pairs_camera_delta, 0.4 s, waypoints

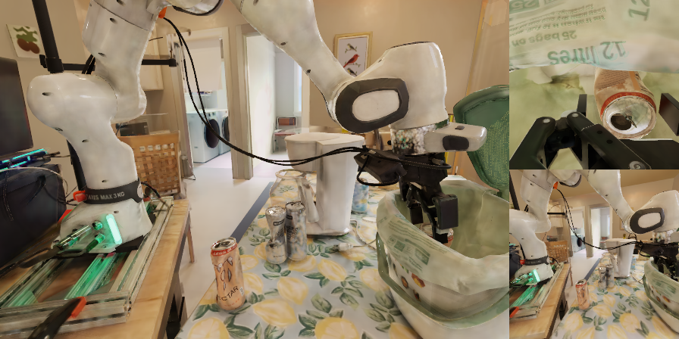R 340 120 489, 26 94 24, 7 -26 96, 72. Camera 426, -5 -96 -27

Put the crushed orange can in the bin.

position x=-10 y=-58 z=-15 rotation rx=+0.2 ry=-1.8 rz=+0.0 grip=-1
